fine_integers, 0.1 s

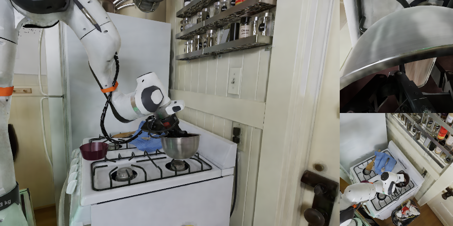R 611 -94 61, 45 -18 -87, 14 98 -13, 41. Camera 62 -640 340, 64 75 -16, 76 -65 4
61120,-9413,6117,1384,26503,-2215,4094

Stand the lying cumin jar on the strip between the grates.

60925,-9504,7490,1257,26598,-2238,19
